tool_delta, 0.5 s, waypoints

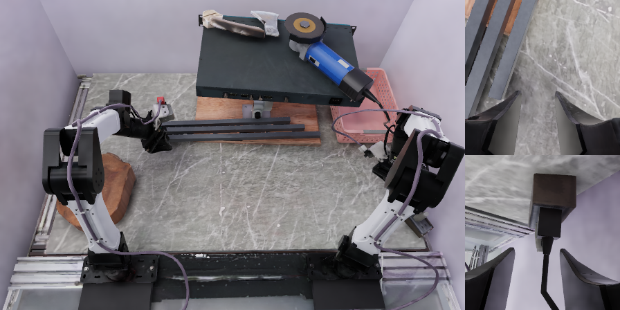R 518 864 411, 19 93 -30, 80 3 61, 49. L -188 874 583, 76 60 25, 35 -5 -94, 37. Camera 958, 2 85 52, 100 -2 0

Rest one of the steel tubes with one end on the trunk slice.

R530399447494558469499 L523467558473500525495
